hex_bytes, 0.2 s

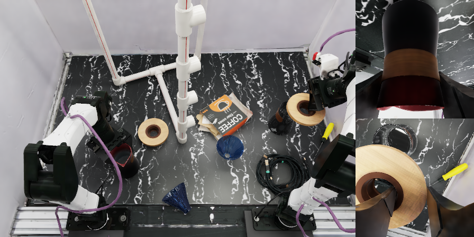R 438 762 495, -17 87 46, 94 1 34, 41. L -212 877 367, 14 98 -13, 65 1 76, 69. Camera 976, -2 86 50, 100 2 0

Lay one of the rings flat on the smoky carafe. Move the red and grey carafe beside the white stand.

800800800800800800B8E8027FD8018008008005BB
